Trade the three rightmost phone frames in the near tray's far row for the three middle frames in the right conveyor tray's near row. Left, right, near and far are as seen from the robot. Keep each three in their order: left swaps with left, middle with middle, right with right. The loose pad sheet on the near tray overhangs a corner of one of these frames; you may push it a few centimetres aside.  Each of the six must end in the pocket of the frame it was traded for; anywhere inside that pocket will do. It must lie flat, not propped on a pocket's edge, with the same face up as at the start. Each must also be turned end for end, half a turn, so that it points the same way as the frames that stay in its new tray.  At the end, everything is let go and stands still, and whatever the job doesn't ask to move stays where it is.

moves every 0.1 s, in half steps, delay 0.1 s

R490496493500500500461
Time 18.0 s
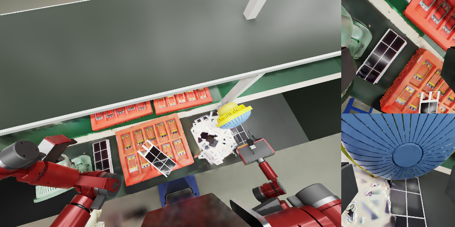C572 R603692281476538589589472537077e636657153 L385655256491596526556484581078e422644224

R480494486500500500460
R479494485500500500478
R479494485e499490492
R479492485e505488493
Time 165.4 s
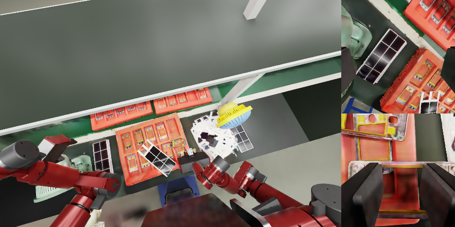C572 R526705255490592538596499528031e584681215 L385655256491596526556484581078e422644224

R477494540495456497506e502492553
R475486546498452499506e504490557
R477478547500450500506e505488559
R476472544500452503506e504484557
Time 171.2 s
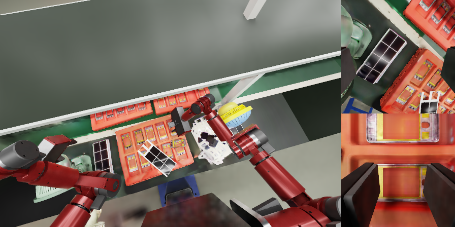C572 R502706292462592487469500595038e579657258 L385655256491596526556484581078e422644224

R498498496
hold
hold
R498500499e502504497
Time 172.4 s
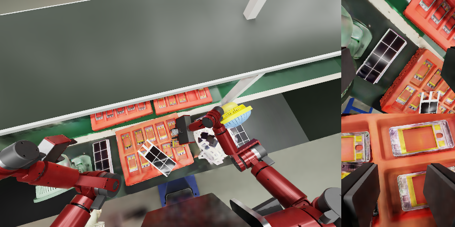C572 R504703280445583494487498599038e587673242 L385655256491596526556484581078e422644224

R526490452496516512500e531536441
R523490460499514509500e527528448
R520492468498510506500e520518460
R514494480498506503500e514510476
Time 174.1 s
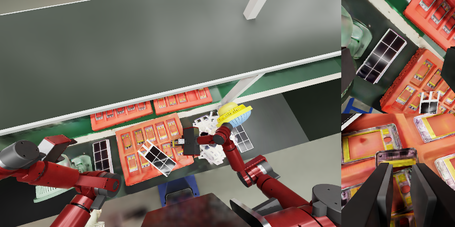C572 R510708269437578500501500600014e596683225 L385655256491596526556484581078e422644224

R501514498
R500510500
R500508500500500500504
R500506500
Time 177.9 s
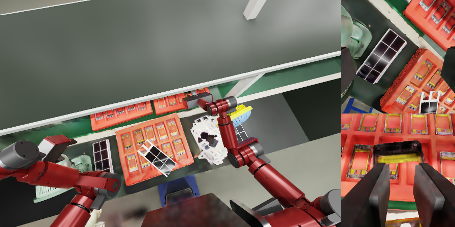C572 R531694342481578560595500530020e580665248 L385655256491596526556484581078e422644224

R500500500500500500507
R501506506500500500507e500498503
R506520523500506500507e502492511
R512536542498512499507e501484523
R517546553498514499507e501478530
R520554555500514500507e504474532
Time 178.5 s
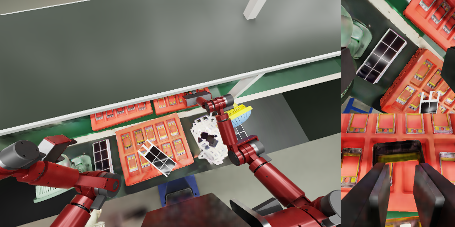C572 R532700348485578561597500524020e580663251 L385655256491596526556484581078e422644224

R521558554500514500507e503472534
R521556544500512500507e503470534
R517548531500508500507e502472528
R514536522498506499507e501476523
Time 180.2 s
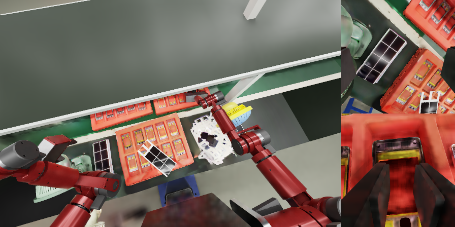C572 R537722361492578562599500513020e581653262 L385655256491596526556484581078e422644224

R500506500500500500496
hold
hold
hold
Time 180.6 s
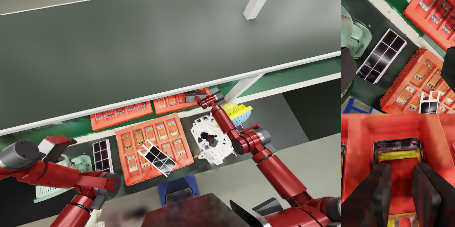C572 R538723361492578562599500513017e581653263 L385655256491596526556484581078e422644224

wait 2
R500494500
R500488500
R500482500
R500476500
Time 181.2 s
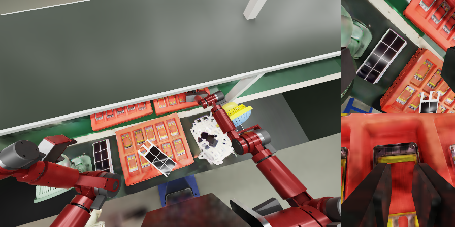C572 R538721362492578563599500513017e581653262 L385655256491596526556484581078e422644224

R500474500500500500540
R498474499500500500540
R498474499500500500535
R498486499500500500515
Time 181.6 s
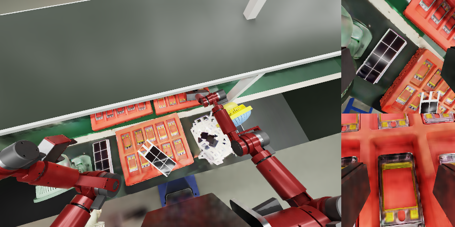C572 R538715362492578562599500513061e581654261 L385655256491596526556484581078e422644224

hold
hold
hold
R488494496502496501500e499506494
R463480486505486503500e493518478
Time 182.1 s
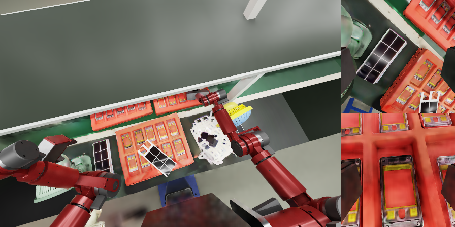C572 R537714362492578563599500513070e580655260 L385655256491596526556484581078e422644224

R441462473511476505500e485530458
R434450461514472505500e482538446
R445446459517474504500e483536444
R461452465514480505500e487530449
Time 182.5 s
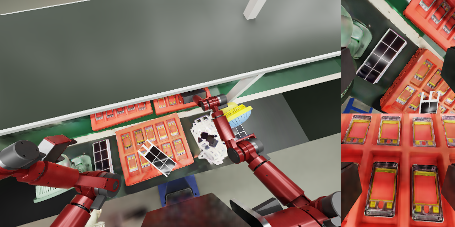C572 R526704356478571567595500531070e578661252 L385655256491596526556484581078e422644224

R480472476508488503500e491516467
R492490490e498506486
hold
hold
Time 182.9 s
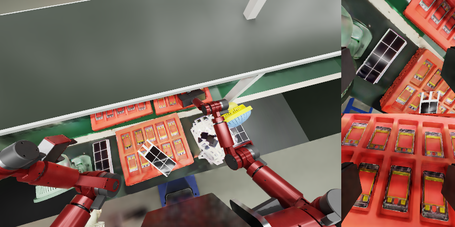C572 R522699352471567569592500538070e576664246 L385655256491596526556484581078e422644224

hold
hold
hold
hold
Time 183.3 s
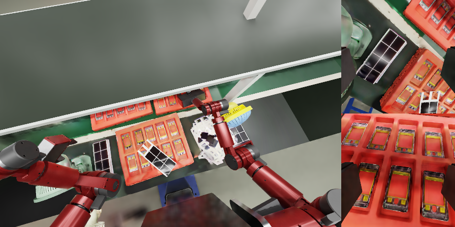C572 R522699352471567569592500538070e576664246 L385655256491596526556484581078e422644224

hold
hold
hold
hold
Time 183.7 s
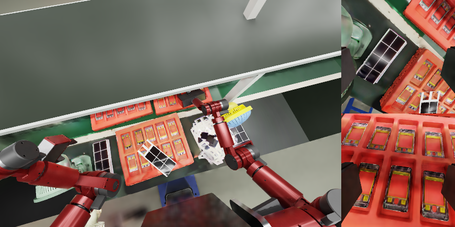C572 R522699352471567569592500538070e576664246 L385655256491596526556484581078e422644224

hold
hold
hold
hold
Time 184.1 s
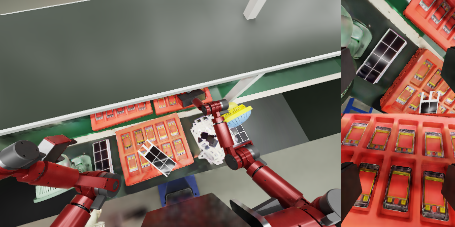C572 R522699352471567569592500538070e576664246 L385655256491596526556484581078e422644224

done
